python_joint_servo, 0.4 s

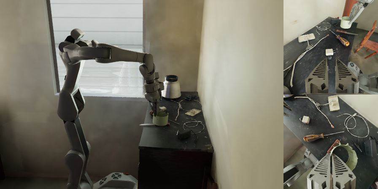R joints 36 -44 -115 -92 101 -63 0, 556 -170 95, 17 15 -97, 69 -72 0, 4. L joints 25 70 54 -103 -44 36 -44, 556 167 68, 28 -60 -75, -90 -44 2, 31. Camera 614 -1771 814, -9 94 -34, 100 10 0
right.servo_j([0.632, -0.775, -2.002, -1.612, 1.764, -1.107, -0.004])
right.gripper.move(0.004)
left.servo_j([0.436, 1.227, 0.942, -1.800, -0.772, 0.627, -0.773])
left.gripper.move(0.031)

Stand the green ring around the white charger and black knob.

right.servo_j([0.655, -0.597, -2.007, -1.561, 1.494, -1.090, 0.329])
right.gripper.move(0.000)
left.servo_j([0.423, 1.199, 0.964, -1.449, -0.682, 0.181, -1.120])
left.gripper.move(0.033)
